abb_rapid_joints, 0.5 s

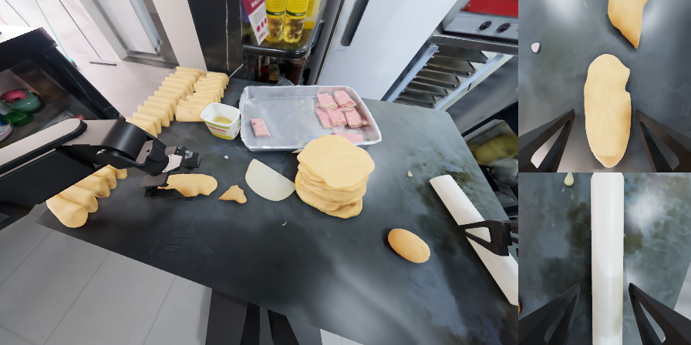R joints 58 45 -54 -119 -65 10 68, 271 -499 29, 38 0 -93, 0 -100 0, 71. L joints 37 -61 -50 116 66 -45 -77, 402 231 28, 2 -26 -97, -100 1 -2, 90. Torso joints 40. Base. Camera 218 25 395, 50 0 -87, 0 -100 0
T_ROB_R: MoveAbsJ [58.4,44.8,-54.3,-118.6,-65.2,9.7,68.1], vmax, fine, tool0;
T_ROB_R: g_MoveTo 71.1;
T_ROB_L: MoveAbsJ [37.2,-61.3,-50.0,115.9,66.2,-45.0,-76.6], vmax, fine, tool0;
T_ROB_L: g_MoveTo 89.8;
Set_torso [40.0];
Set_base [0.0,0.0,0.0];

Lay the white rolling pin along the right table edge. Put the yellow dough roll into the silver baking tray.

T_ROB_R: MoveAbsJ [57.8,44.8,-52.9,-118.0,-64.3,9.8,67.3], vmax, fine, tool0;
T_ROB_R: g_MoveTo 28.3;
T_ROB_L: MoveAbsJ [37.4,-61.3,-53.0,115.2,64.2,-44.9,-73.6], vmax, fine, tool0;
T_ROB_L: g_MoveTo 71.0;
Set_base [-0.1,0.0,0.0];
